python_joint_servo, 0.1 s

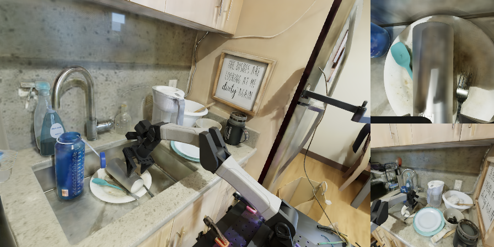R joints 7 162 147 -49 -14 9, 576 120 -68, 39 29 -88, 8 -96 -28, 74. Camera 25 521 502, 58 -71 -40, -71 -68 17
arm.servo_j([0.126, 2.832, 2.561, -0.855, -0.237, 0.157])
arm.gripper.move(0.074)

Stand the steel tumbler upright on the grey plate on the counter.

arm.servo_j([0.141, 2.882, 2.558, -0.789, -0.241, 0.183])
